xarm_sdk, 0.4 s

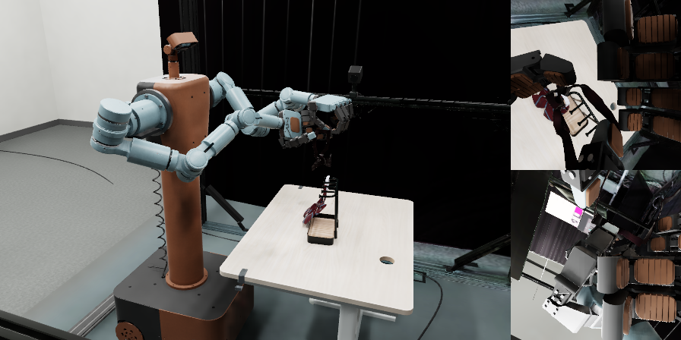R 559 65 373, 88 -41 25, -40 -91 -9, 86, tips -72 -61 116, -103 -168 116, -72 -167 115, -14 -82 62, 5 -92 54. L 614 57 376, 5 -3 -100, 99 -9 5, 8, tips -68 85 96, -67 102 100, -44 111 100, -12 82 61, 8 92 53. Camera 851 -1410 766, -32 88 -34, 94 34 0
right.set_servo_cartesian([559.4, 64.9, 372.7, -20.5, -74.4, 176.2])
right.set_gripper_position(506)
right.move_thumb(-72.4, -60.8, 116.2)
right.move_index(-102.8, -167.8, 115.6)
right.move_middle(-72.1, -167.4, 115.0)
right.move_ring(-14.2, -82.0, 62.3)
right.move_little(5.4, -92.1, 53.6)
left.set_servo_cartesian([614.2, 56.8, 376.4, 177.1, 1.6, 84.6])
left.set_gripper_position(48)
left.move_thumb(-68.1, 84.9, 96.1)
left.move_index(-67.1, 102.0, 100.5)
left.move_middle(-44.3, 111.3, 99.9)
left.move_ring(-12.1, 82.2, 60.6)
left.move_little(8.3, 91.7, 52.7)

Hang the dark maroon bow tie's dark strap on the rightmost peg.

right.set_servo_cartesian([559.8, 64.6, 372.1, -20.2, -74.5, 176.0])
right.set_gripper_position(452)
right.move_thumb(-71.5, -60.8, 115.9)
right.move_index(-102.5, -167.4, 115.7)
right.move_ring(-14.2, -81.8, 61.7)
right.move_little(5.4, -91.9, 52.9)
left.set_servo_cartesian([614.9, 57.5, 375.0, 177.3, 1.4, 84.6])
left.set_gripper_position(92)
left.move_thumb(-69.1, 83.5, 98.1)
left.move_index(-68.4, 105.6, 102.9)
left.move_middle(-46.1, 116.6, 103.2)
left.move_ring(-12.0, 81.9, 60.0)
left.move_little(8.3, 91.8, 52.8)
